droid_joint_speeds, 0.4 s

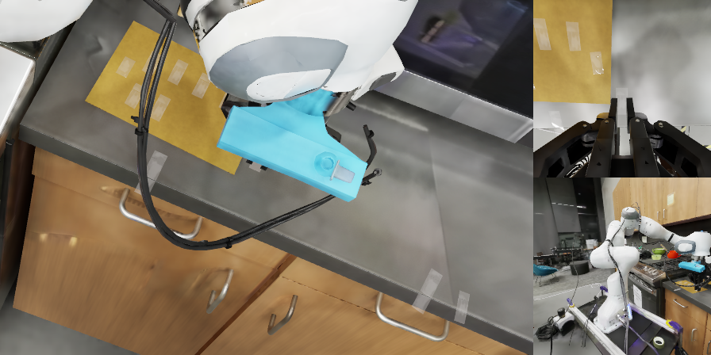R joints 43 49 -80 -133 64 123 -53, 399 -304 193, 0 -2 -100, -44 -90 2, 13. Camera 3 2 1008, 39 -33 -86, -13 -95 30

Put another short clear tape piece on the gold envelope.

[0.21, 0.01, 0.03, 0.03, 0.01, 0.00, 0.29, 1.00]
